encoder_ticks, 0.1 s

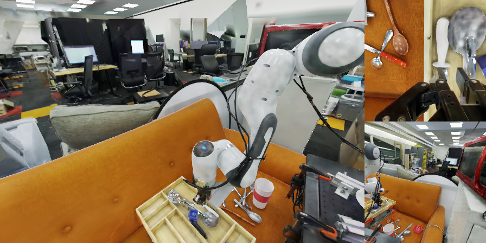R joints 5 58 14 -107 -48 154 67, 520 195 248, 0 -14 -99, 18 97 -13, 22. Camera 335 585 903, 54 -68 -49, -79 -61 -3
2111,2704,2206,833,1503,3800,2815,22

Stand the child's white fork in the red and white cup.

2113,2714,2204,846,1494,3795,2817,21
